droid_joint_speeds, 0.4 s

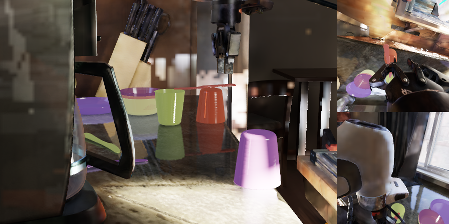R joints -10 -25 -30 -149 -11 127 -45, 310 -246 138, 0 6 -100, -23 97 5, 46. Camera 479 1007 271, -2 -98 -19, -100 2 0

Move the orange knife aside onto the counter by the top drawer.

[-0.01, 0.06, -0.09, 0.03, -0.03, 0.06, -0.19, 0.49]
